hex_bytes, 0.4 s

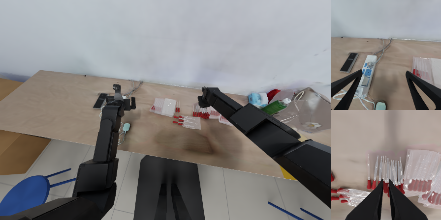R 269 592 367, 1 100 4, 100 -1 -3, 13. L -247 446 335, -9 54 84, 99 13 2, 99. Base. Camera 643, -1 87 50, 100 1 0

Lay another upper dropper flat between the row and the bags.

75E7A387B8497DD7FAE1080080080080080080002C800800800
